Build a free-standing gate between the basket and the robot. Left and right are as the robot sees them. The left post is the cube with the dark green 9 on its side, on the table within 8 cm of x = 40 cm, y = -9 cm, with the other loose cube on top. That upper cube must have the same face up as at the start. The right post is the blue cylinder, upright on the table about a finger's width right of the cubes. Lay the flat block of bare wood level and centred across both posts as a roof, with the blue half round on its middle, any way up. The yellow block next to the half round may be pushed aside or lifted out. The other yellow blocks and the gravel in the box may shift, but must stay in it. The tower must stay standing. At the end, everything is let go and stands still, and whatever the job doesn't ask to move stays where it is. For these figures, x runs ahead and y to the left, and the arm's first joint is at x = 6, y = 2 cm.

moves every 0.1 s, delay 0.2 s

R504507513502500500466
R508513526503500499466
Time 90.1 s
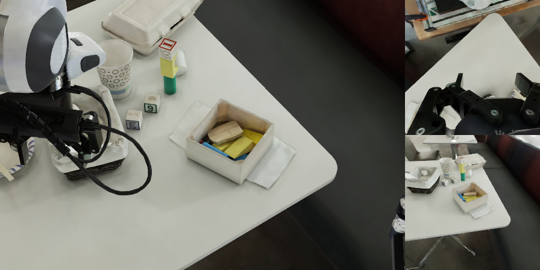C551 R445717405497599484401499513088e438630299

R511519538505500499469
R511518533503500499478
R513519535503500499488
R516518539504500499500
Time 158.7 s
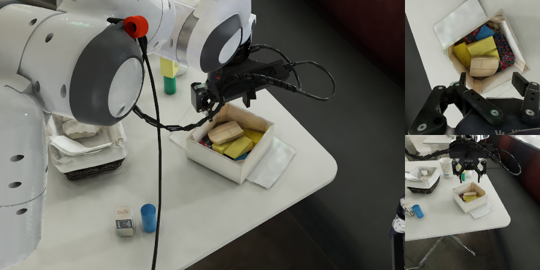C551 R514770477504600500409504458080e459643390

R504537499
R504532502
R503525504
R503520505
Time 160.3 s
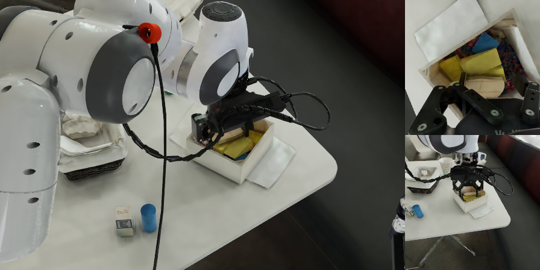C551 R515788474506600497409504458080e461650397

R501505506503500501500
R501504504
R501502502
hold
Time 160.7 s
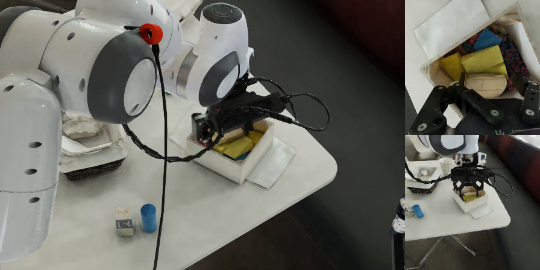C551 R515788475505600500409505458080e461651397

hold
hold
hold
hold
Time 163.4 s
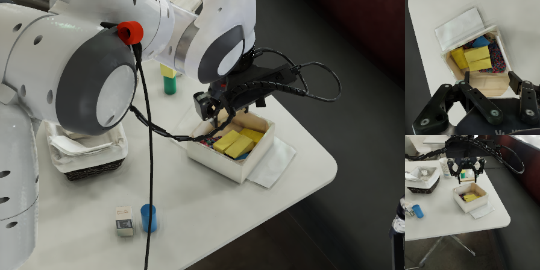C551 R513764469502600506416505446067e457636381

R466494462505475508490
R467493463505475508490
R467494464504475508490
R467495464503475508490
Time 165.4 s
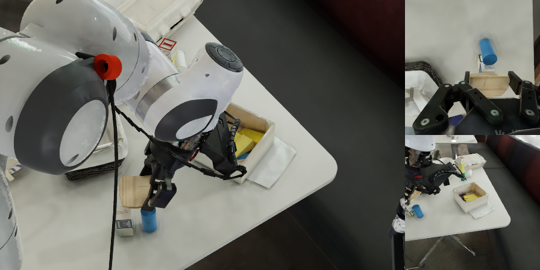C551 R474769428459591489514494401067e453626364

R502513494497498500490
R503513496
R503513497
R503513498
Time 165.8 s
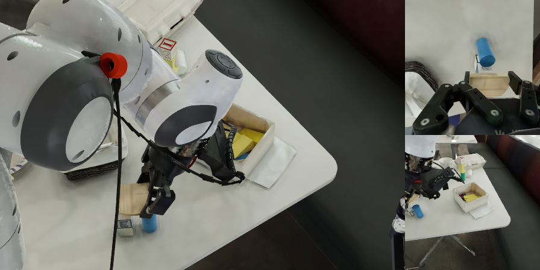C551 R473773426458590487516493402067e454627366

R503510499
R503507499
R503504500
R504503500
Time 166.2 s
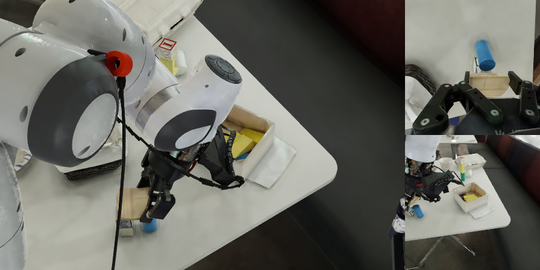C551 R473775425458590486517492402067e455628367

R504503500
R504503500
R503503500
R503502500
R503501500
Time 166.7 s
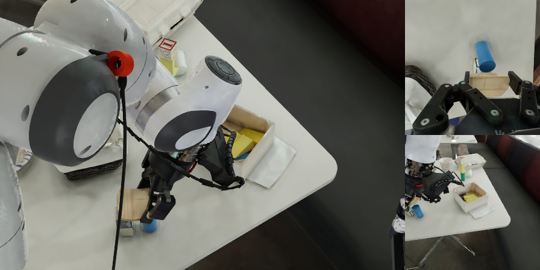C551 R473775425458590486517492402067e455628367

R502500500
hold
hold
hold
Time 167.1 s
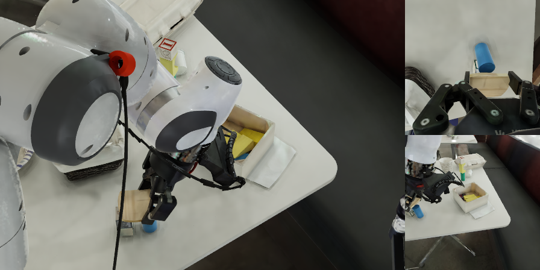C551 R474776425459590485518492402067e455628368

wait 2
R499503500
R498506500500501499490
R498509500
R498508500
R498509500
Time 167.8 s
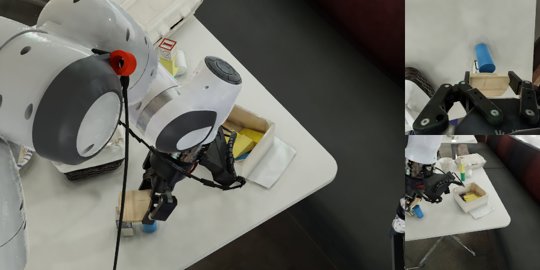C551 R474777426460590485518492402067e456629369

R498509500
R499508500
R498506500
R498503500
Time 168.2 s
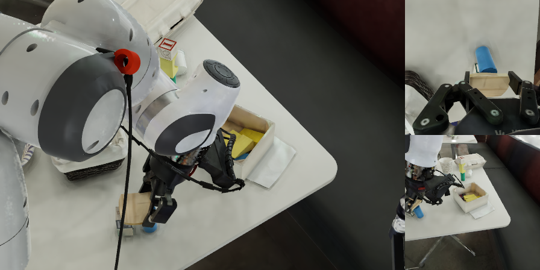C551 R474779425460590485518491402067e456629370

R498502501
hold
hold
hold
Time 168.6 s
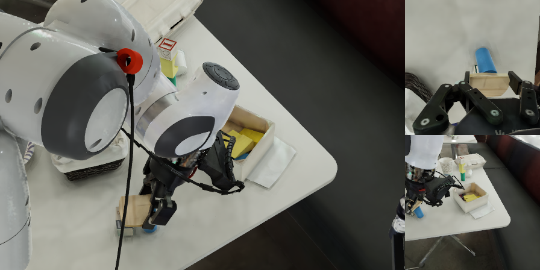C551 R474780425460590484518491402067e457630371

R498500500
R498500500
R498500500
R498500500
R498500499
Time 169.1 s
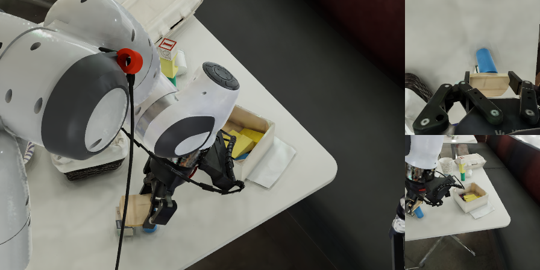C551 R474780426460591485517492402067e457630371

R498500499
R498500499
R499500499500499500521
R499500498500499500521
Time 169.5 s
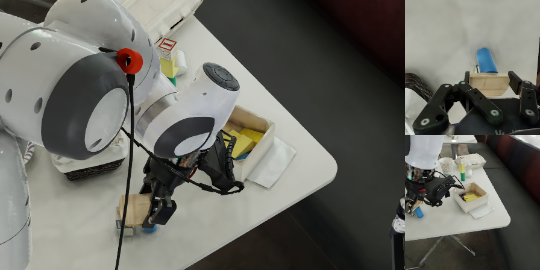C551 R474780426460590486516492402067e457630371

R499500498500499500521
R500499500500499500513
R501498502501499499505
R501498502
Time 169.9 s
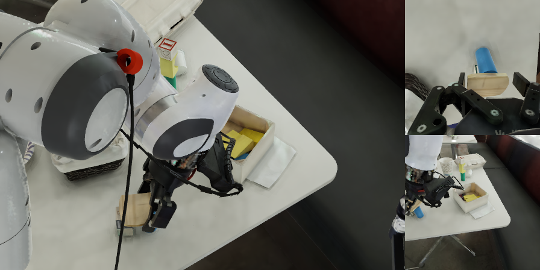C551 R473781425460590485517491402085e457630371

R501498502
R501498500
R501498500
R501498500
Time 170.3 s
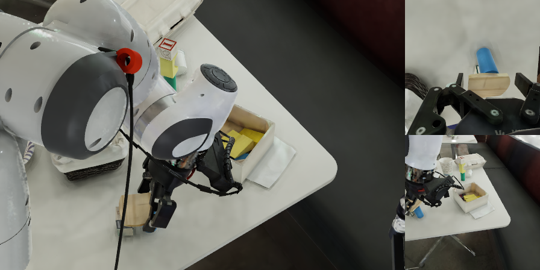C551 R473781426460591486517492402087e456630371

R501498499
hold
R504477501500500500484
R507455503499500500484
R517454512500507496488
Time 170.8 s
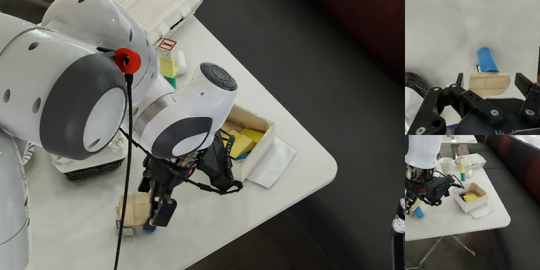C551 R473780426461591486517492402085e456629370

R527461521500514492500
R533476526500519489500
R536489528498520488500
R530498523498516490500
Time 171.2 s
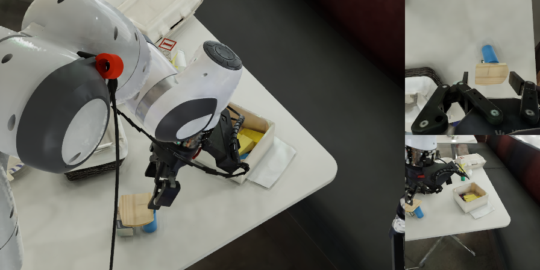C551 R478769431464593492510495401072e453626364

R531502526497517490500
R533504530497518489500
R530506527497516490500
R532507531496516490500
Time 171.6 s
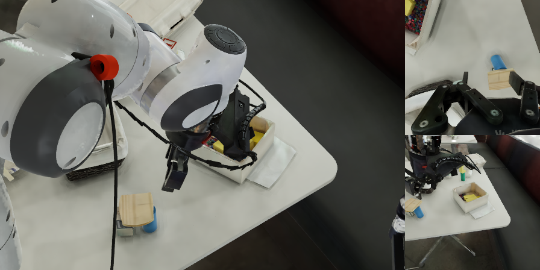C551 R487765439475597499490497401072e452626363

R535507533496518489500
R532508529496516490500
R534508531496517489500
R536508533495518488500
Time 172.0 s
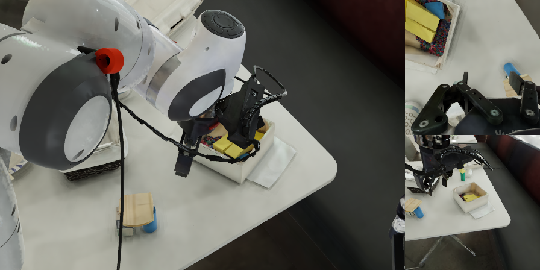C551 R495764447485599502475498403072e454627366

R532508529495516490500
R534508532495517490500
R537509535494518489500
R534509530494516490500
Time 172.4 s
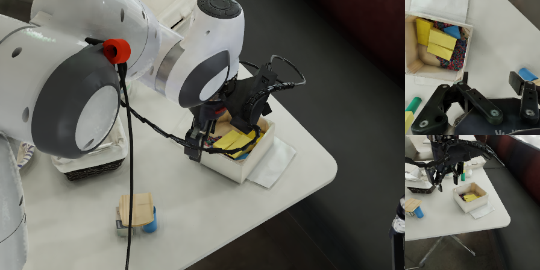C551 R503763454494600501461499408072e455630372

R534510530493516490500
R532511527493516490500
R531510525492516491500
R524510518493512493500
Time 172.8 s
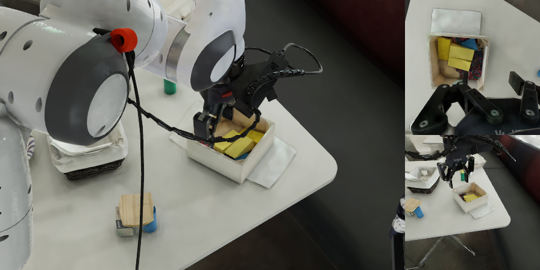C551 R511763463504600499448501415072e456633378

R518515514493509495500
R514519510494507496500
R511521508494507497500
R510521506494506497500
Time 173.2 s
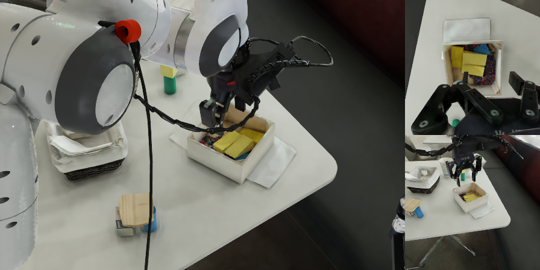C551 R515764468508600496441502419072e457637383

R510519505494505497500
R509517505495504497500
R509516504495504497500
R509516504495504497500
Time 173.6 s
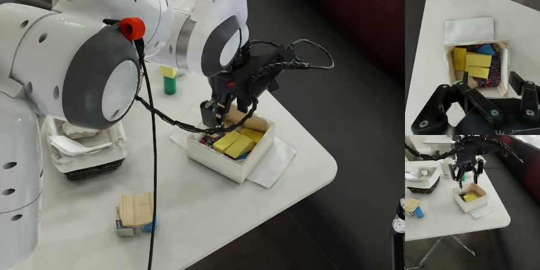C551 R516768470510599495438502421072e458640387

R508515503495504497500
R508513502495504498500
R507511501496503498500
R507509500496503498500
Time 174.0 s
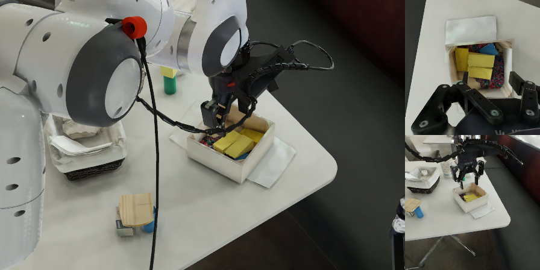C551 R517770471510599494438502422072e458641388

R506508499496503498500
R506508498496503498500
R505508499496502499500
R503506500497502499500
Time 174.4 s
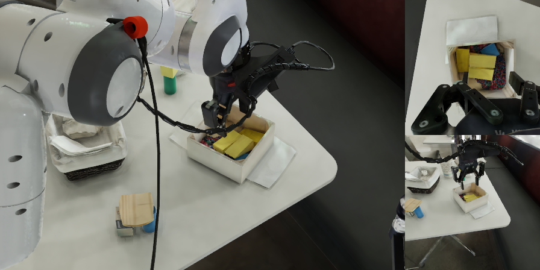C551 R518771471511599492436501423072e458643390

R502503500
R501501500
hold
R500498499
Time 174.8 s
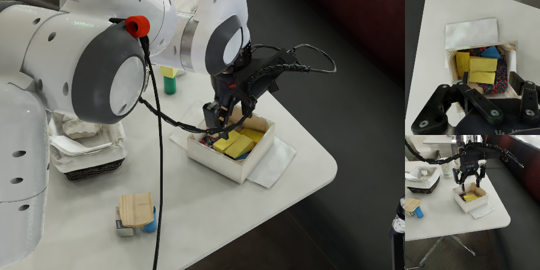C551 R519773472512599490435500424072e459644392

R499498499
R499499499
R499499499
R499499499
R499499499
R499499499
R499499499
R501511497
R504520495500502500500
R505526494
R505529497
R504529501
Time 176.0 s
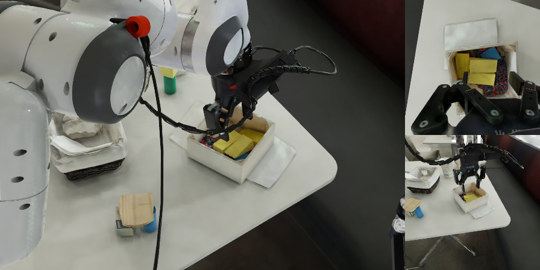C551 R519775470512599488434498425072e459645393

R503526503503501500500
R503522505504501500500
R503518505504501500500
R503516505504501500500
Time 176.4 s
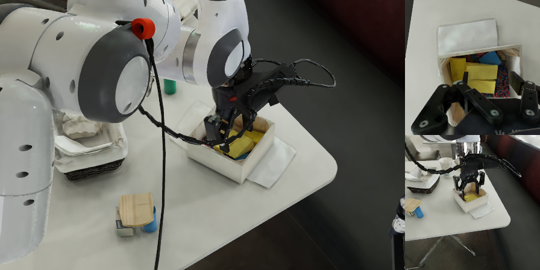C551 R519781469512598487434498425072e460648395

R503515505504501500500
R503516505504501500500
R503516505503501501500
R503513505503502501500
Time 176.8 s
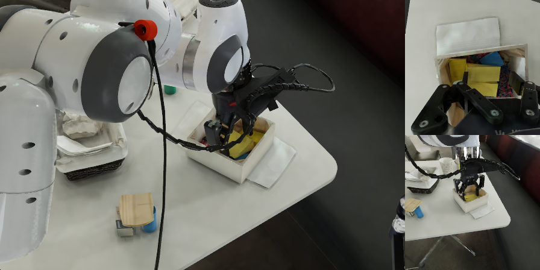C551 R519784469512598487434498425072e460649396

R503510506504502501500
R503508507504501501500
R503507507504501501500
R503507507504501501500
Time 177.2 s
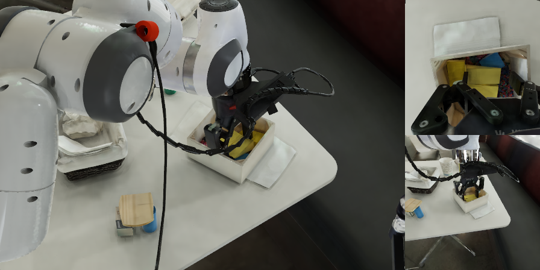C551 R519786468512598486434498425072e461650397

R503507507504501501500
R501507506503501501500
R500505504
R499503504
R499500503
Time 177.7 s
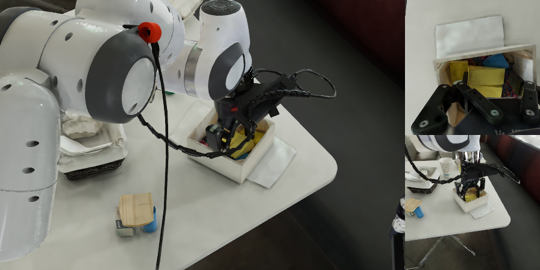C551 R520787469512599489433500426072e461651397

R500499502
hold
hold
hold
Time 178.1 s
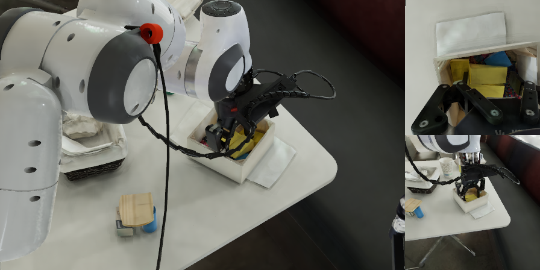C551 R520788470512599490433500426072e461651397

hold
hold
hold
hold
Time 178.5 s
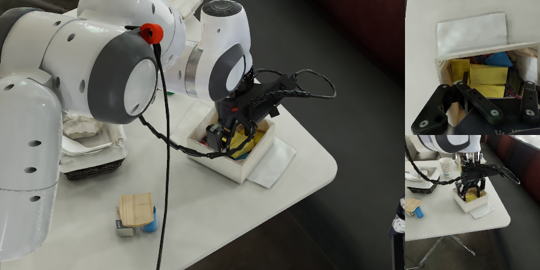C551 R520788470512599490433500425072e461651397

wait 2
R499500499500500500460
R499500499500500500460
R499499499500500500460
R499500499500500500460
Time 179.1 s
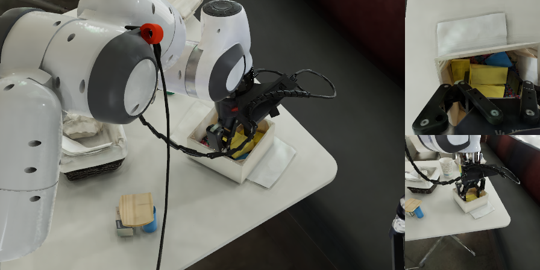C551 R520788470512599490433500425064e461651397

R499500499500500500460
R499500499500500500460
hold
hold
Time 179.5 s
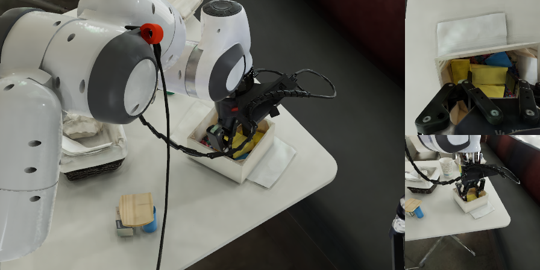C551 R520788470512599490433500425059e461651397

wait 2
R498488496
R496477494
R490475500503499497490
R485475505505499495490
R485480505505499494490
R487487506506499493490
R490492505505500492490
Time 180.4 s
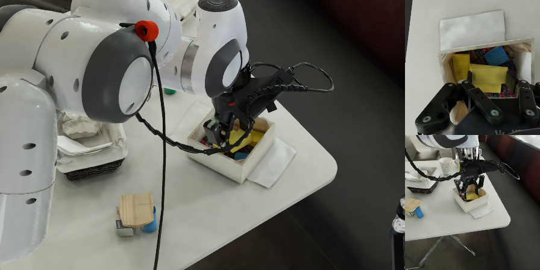C551 R517783473513599494435504424059e459648395

R494495505505500492490
R495495504505501492490
R497494503504501493490
R499496501503501495490
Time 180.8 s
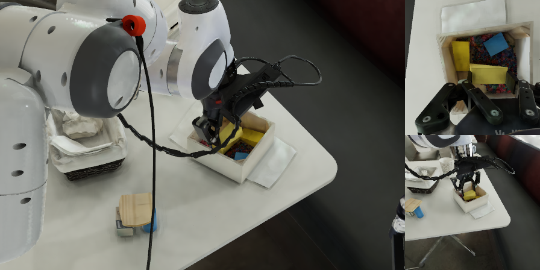C551 R513783475517598499436511424059e456647395

R501498500502501496490
R503500499501501496490
R504499499501501496490
R504498500501501496490
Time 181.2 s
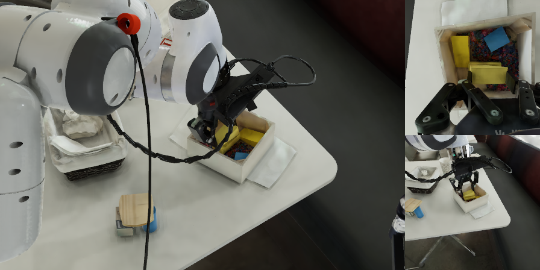C551 R512784476519598501436513424059e455647395

R504497501501501496490
R504497501500501496490
R504496501500501496490
R503497501
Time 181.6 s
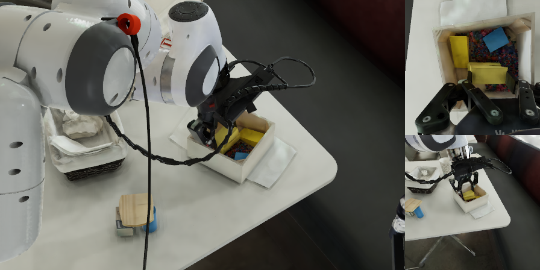C551 R512784475519598501436513424059e455647395

R502498501
hold
hold
hold
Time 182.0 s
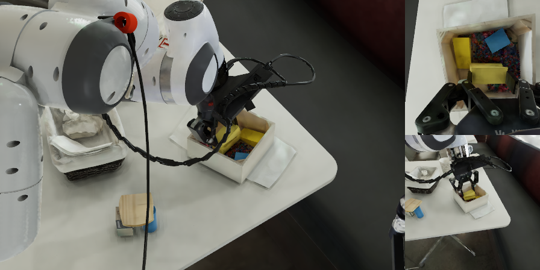C551 R513783476522597501436516425059e454647396

hold
hold
R500500500500500501514
R500500500500500501510
R500500500500500501510
